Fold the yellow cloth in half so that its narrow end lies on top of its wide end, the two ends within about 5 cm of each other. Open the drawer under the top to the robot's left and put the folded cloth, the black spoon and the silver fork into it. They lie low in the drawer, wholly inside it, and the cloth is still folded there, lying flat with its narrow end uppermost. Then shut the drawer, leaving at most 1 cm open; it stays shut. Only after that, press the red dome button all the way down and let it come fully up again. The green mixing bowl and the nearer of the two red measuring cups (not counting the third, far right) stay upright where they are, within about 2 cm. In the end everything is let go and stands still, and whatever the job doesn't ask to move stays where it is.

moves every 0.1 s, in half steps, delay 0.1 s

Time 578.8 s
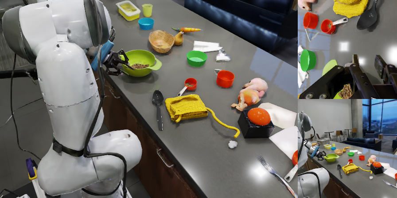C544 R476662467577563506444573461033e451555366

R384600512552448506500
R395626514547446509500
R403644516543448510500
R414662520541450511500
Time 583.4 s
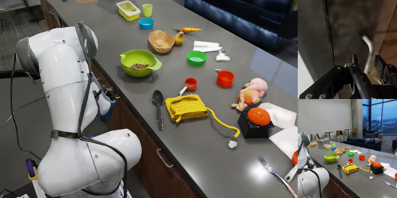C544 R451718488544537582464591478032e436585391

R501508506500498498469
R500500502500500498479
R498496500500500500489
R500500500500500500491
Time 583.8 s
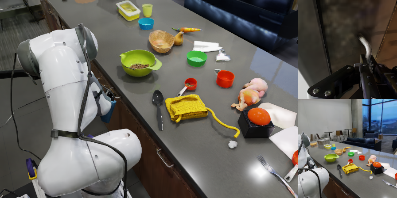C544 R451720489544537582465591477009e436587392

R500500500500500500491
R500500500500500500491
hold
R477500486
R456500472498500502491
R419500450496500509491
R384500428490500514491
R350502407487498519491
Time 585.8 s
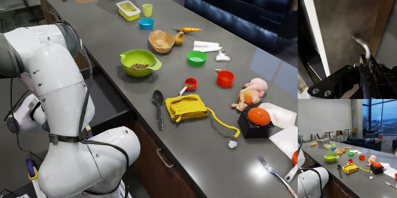C544 R394720454529561574442572463009e426577380

R472502481
R486502489
R493502493
R495502495498502498521
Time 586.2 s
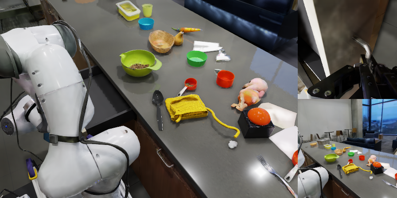C544 R390720452528562573440571463009e425577379

R495502495498500498521
R495502495498500498521
R501500496498500498512
R508496498
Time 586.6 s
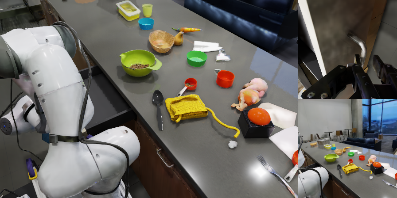C544 R389721451528563573440571462028e425578380

R510492500
R510492500
R508492498
R506492497
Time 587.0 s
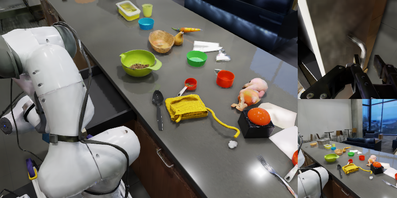C544 R389721452529563572441571462030e425578380

R504492497
R503492495
R503492495
R504492497
R504494497
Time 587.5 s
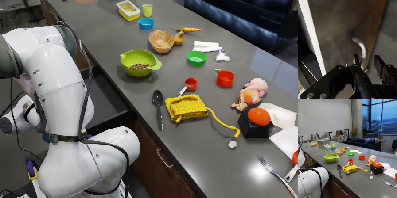C544 R389721452529563572441571462030e425578380

R504496497
hold
hold
hold
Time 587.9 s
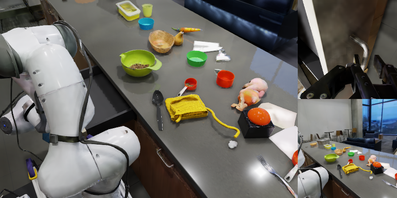C544 R390720451529563572441571462030e426577379

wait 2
R493476485
R489454465
R500414447491516508500
R514380434481530516500
R565372437474538521500
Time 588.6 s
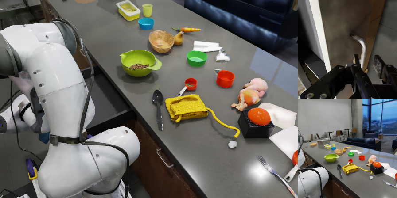C544 R389715446531565569438569463030e428572376

R609376442468542526500
R653402448467542529540
R676424450467544531540
R680436449467544531540
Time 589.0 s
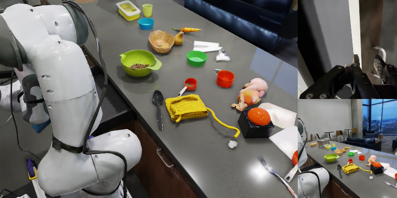C544 R403699439536579550423555469037e442558364

R676442450470544532532
R670440453471544532522
R667438456473544532513
R663436459473544532500
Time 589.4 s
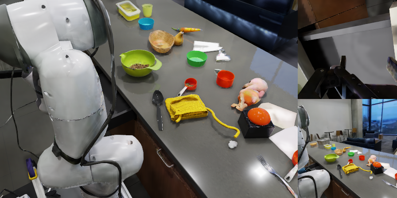C544 R431692432535591524410539482072e455549350

R660436463474542534500
R660436465476542533500
R663438467475542531500
R663444469473544530500
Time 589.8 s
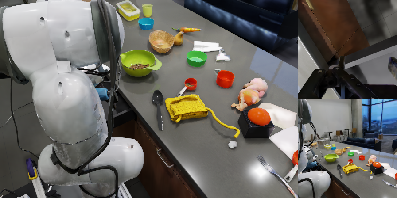C544 R457684425523597502403523500074e463545336

R663450471471544530500
R663456481471544528500
R664462493471544528500
R647472504484546525500
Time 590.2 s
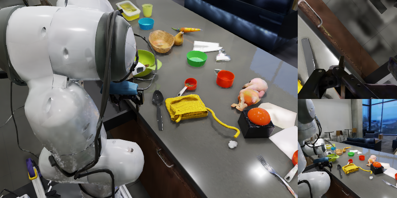C544 R482677417507598483403510521074e468545330

R635484513498546523500
R623494517516550521500
R617498514528556521500
R617498516540560519500
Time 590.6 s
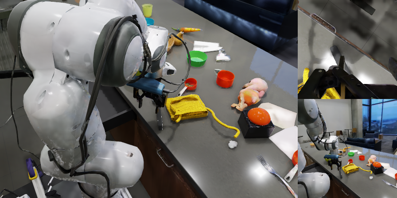C544 R501675415489598484410497544074e471545331

R621500514544562516500
R620502508548564515500
R617502506548564515500
R619502504547564513500
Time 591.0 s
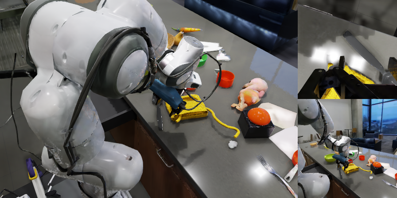C544 R517675416476597510430476567074e474545329

R621504503545564514500
R625508503545564512500
R631514501543564512500
R626518500536558509500
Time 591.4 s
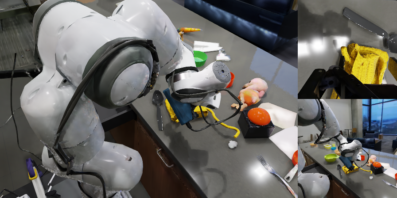C544 R531675416474586543459450576074e477546328

R618520502528550507500
R593516505515532501500
R567510510506516499500
R549504511499506496500
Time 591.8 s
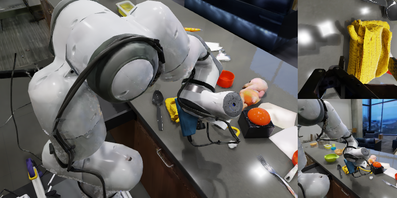C544 R542677415482577562481436574074e480546332

R539500513
R536500509
R534500510
R530502507
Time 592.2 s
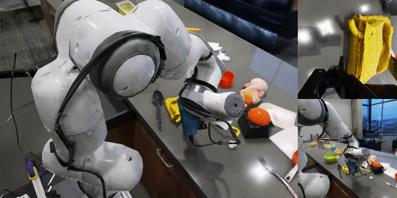C544 R545677416483576562482435574074e481547334

R519504504
R509504502
hold
hold
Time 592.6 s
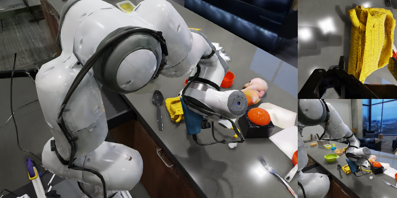C544 R548678416484577561481437575074e482547337

R498498498
R498496498
R498496498
R498496498
R496496501
R496496501
R496496501
R498496498
R495516515
R492536530
R490554543500502500500
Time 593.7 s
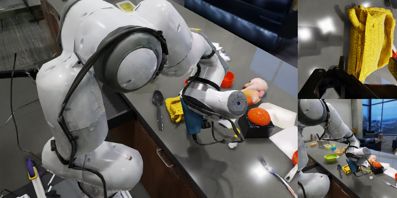C544 R548678417484576563482435574074e482547338

R489570551
R494568552492500500500
R498558553492498500500
R500546551492498500500
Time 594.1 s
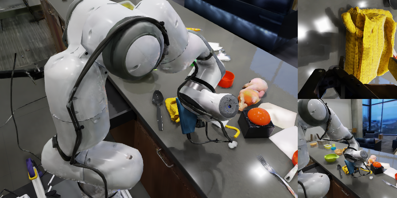C544 R545683424485575564483434573074e482549346

R502536551
R503528536
R504522522
R504518511
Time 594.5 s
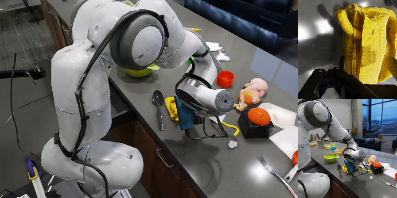C544 R544686430484576563482435574074e483551353

R503516506
R501514506
R501514506
R501514504
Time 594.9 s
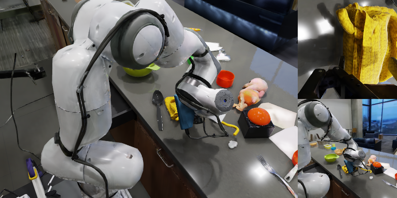C544 R544687431485576563482436574074e483552355

R503512504
R502508502
R504504499
R504500497
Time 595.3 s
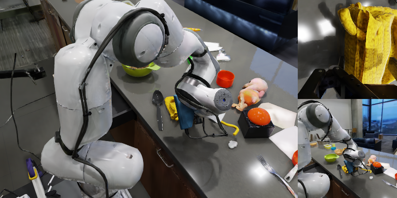C544 R544689432484577561481437575074e483553357

R504496497
R502496498
R500496498
R496496499
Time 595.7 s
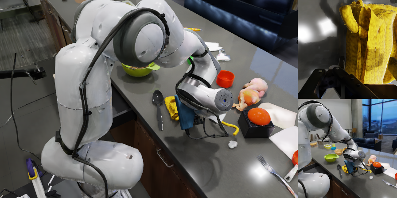C544 R545689431485577561482437575074e483553357

R496496501
R496496501
R498496498
R498496498
R498496498
R498502498502500500460
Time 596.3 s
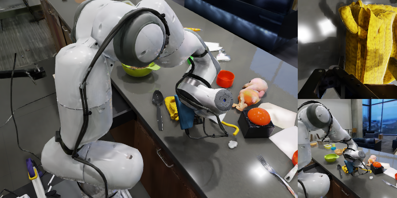C544 R545689431485577561482437575074e483553357

R498508498502500500460
R498508498502500500460
R498508498500500500460
R497508496500500498460
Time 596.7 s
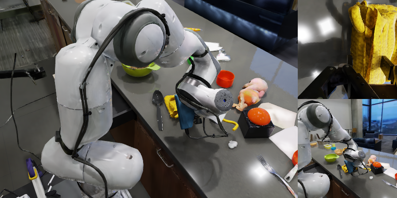C544 R545689431485577562483436575048e483553357

R495508497500498498460
R495508497500498498460
R495508497500498498460
R495508497
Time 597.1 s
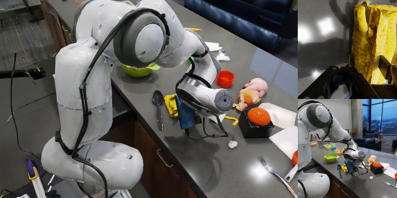C544 R545689432485577562483436575045e483553357

R495508497
R497508496
R497508496
R497508496
R497508496
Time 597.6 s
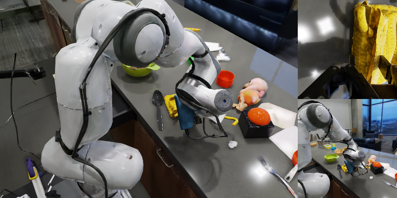C544 R545689432485577562482436575044e483553357

R497508496
R497508496
R497508496
R494484503
R494458509
R491418518
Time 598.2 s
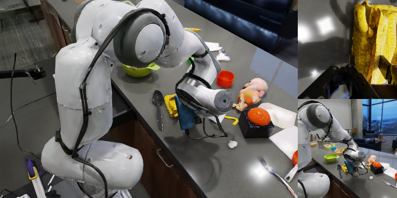C544 R545689432485577562481436575044e483552356

R491378526
R492342534502504502490
R493318538507506503490
R494318534509508502490
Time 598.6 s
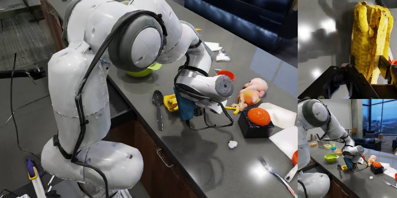C544 R543676436484580558478439577043e481549347

R495326527509508504490
R496356519507508505490
R498382513505508503490
R503420504503508504490
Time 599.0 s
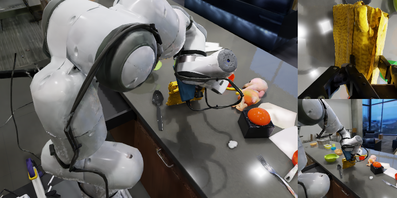C544 R542657440484578561478437575043e478546334

R506446499503508504490
R509464496503508504490
R509472494501508504490
R509472494501508504490
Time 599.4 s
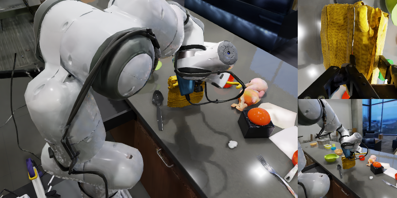C544 R541653441484578561479437575043e477546330

R509472494501508504490
R509472496502506502490
R506478499
R504486499
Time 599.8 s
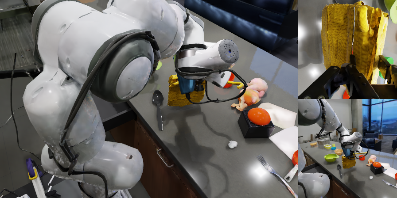C544 R542651440485577561481437575043e477546329

hold
R500504500
R500508498
R500508498
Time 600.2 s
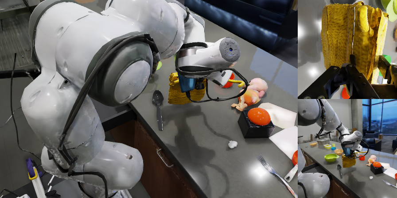C544 R543649440485577562482436575043e476546327

R500506500
R502504502
R502504502
R502502502
R502502502
R502502502
R474492503
R448482504498502498490
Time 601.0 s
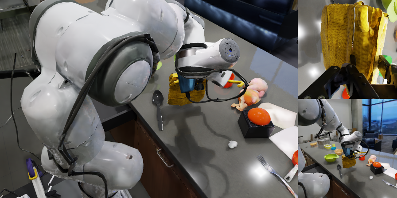C544 R542650440485577562482436575042e476546327

R401462507496504499490
R363442506496508499490
R336426503498508500490
R326420493500510500490
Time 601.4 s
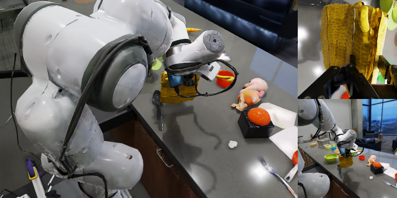C544 R530647443487580559482440578042e473545322

R326420484500510498490
R329424480497512496490
R331432481497514496490
R337440486495514497490
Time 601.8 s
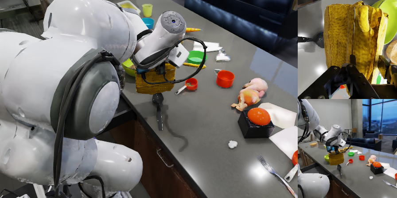C544 R503635445489581558484441579042e462547308

R339458498493514497490
R341472508491514498490
R353494520489512498490
R365508530489508498490
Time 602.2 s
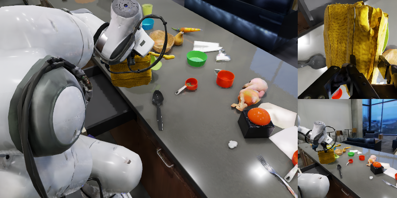C544 R477628447494582557487443581042e452550300

R384522545489500498490
R397526558492494500490
R408538575492490502490
R412550584490488502490
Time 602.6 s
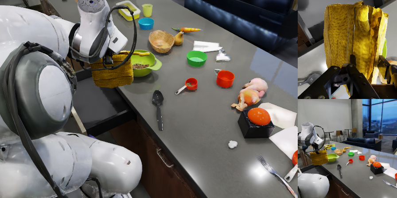C544 R457630451495584554484446583042e448550303

R418560593491488504490
R419568599491488504490
R424574602491488504490
R426578602491488506490
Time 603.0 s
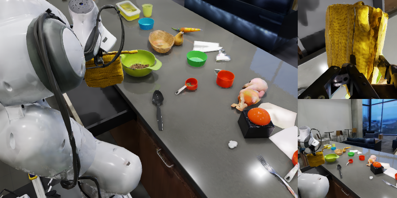C544 R445638461493586551477449583042e450547318

R426578604491488506490
R426578604491488508490
R425578606491488508490
R425576606492488510490
